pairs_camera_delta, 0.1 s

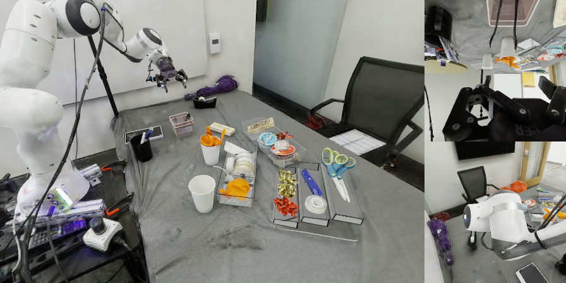R -170 -247 1038, 40 85 -34, 90 -30 31, 88. Camera 623, -6 -82 -57

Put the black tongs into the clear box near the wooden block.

position x=-1 y=-16 z=-11 rotation rx=-2.1 ry=-0.1 rz=+0.2 grip=-1
